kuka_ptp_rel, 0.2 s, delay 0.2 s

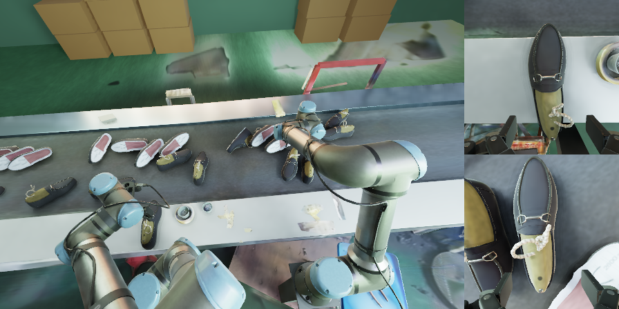R joints -86 -120 -89 -60 89 212, 667 -397 78, 0 1 -100, 46 89 1, 87. L joints -45 -61 -138 -72 92 45, 276 406 140, 0 0 -100, 0 -100 0, 87. Camera -69 3 978, 63 -2 -78, -8 -100 -3

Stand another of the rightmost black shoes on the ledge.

R: PTP_REL {A1 0.19, A2 0.28, A3 -0.90, A4 0.62, A5 0.00, A6 0.19}
R: GRIP(87.6)
